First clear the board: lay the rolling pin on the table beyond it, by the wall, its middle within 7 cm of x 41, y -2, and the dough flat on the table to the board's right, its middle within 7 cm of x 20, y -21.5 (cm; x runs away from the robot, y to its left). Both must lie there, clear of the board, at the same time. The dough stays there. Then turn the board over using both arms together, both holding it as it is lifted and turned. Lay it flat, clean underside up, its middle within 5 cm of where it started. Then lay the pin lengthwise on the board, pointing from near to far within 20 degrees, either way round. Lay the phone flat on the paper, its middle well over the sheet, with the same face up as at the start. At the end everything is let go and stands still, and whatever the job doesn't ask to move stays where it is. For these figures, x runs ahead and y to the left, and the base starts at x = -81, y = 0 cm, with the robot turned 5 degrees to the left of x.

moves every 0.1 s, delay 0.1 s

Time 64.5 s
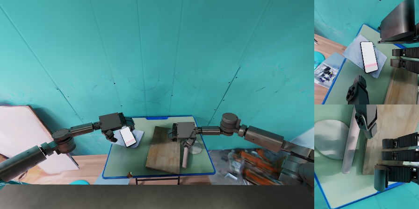C541 R538658345501600502581501442028e634598293 L445642350497600495560506580090e353599272 E500541

R531502482502493498510
R516501491501497499505
R504501498
hold
hold
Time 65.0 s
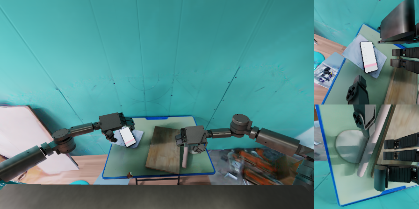C541 R549659340504600505585500448039e642597288 L445642350497600495560506580090e353599272 E500541

hold
R499510496500499500500
R499520491
R499520493
R499519497
R499513499500499500493
R499508499500499500493
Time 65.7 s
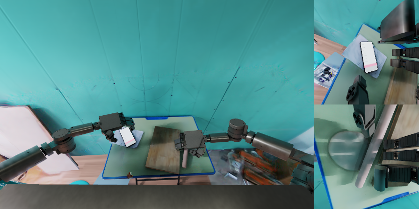C541 R548666337502600505586501449037e639602287 L445642350497600495560506580090e353599272 E500541

R500507500501500500495
R501507501
R501507501
R501507501
R502507501500500499487
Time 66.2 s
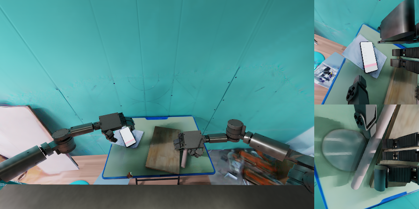C541 R546667337500600505586502450031e637603287 L445642350497600495560506580090e353599272 E500541

R502507501500500499487
R502507501501500499485
R503507501501500499483
R503506501
R502504500
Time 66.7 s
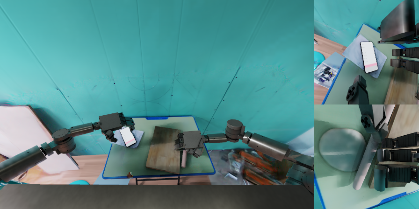C541 R545667337500600505586502449000e636604287 L445642350497600495559506580090e353599272 E500541

R500500500500500500500
R500500500500500500500
R507511501502500497500
R502503500
hold
